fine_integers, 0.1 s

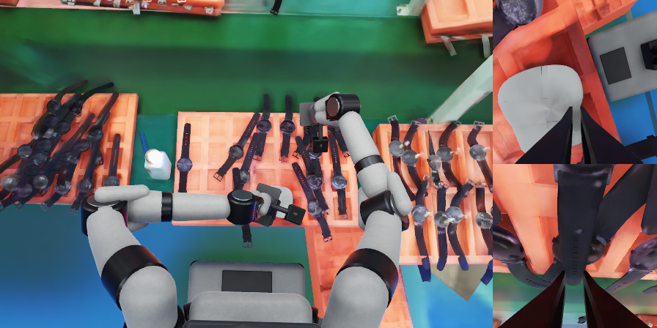R 578 -169 45, 34 3 -94, -11 99 -1, 19. L 285 -51 43, 0 -27 -96, -94 32 -9, 8. Camera 53 15 1171, 31 1 -95, 4 -100 1
57833,-16947,4458,-1612,27895,160,1851,28485,-5101,4260,17175,-24188,3256,835

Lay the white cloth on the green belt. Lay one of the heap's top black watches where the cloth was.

57833,-16948,4458,-1612,27895,160,1128,28509,-5055,4792,17175,-24188,3256,118
